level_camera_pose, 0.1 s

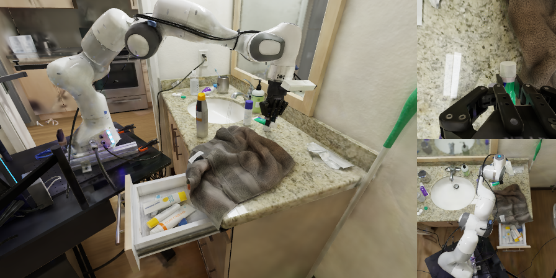R 248 361 722, -8 99 -14, -87 -14 -48, 21. Camera 461, 0 52 86, 100 0 0
R562590431492599486413486452021

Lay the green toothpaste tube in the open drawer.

R559588429492599486412487455000
